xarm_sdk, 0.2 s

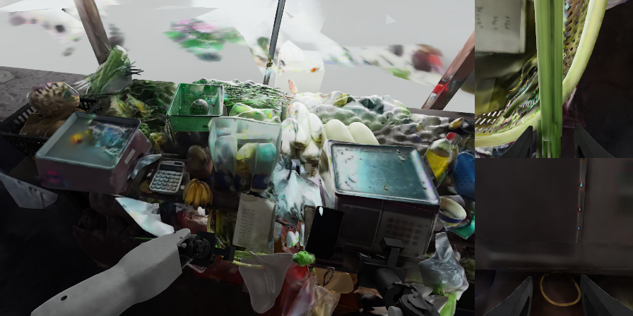R 459 -250 9, 81 7 -59, 4 -100 -6, 41. L 454 211 -133, 34 -18 -92, -94 1 -34, 34. Base. Head 10 47. Camera 145 70 685, 68 11 -73, 17 -98 1
right.set_servo_cartesian([459.2, -250.0, 9.3, -173.7, -53.7, -2.9])
right.set_gripper_position(389)
left.set_servo_cartesian([454.4, 211.4, -132.7, -159.6, -9.4, -94.0])
left.set_gripper_position(324)
base.move(0.0, 0.0, 0.0)
head.move(10.0, 46.8)

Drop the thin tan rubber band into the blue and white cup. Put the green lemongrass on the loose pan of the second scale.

right.set_servo_cartesian([458.7, -251.1, 10.1, -174.0, -53.2, -3.1])
right.set_gripper_position(268)
left.set_gripper_position(209)
base.move(-0.3, -0.2, 0.0)
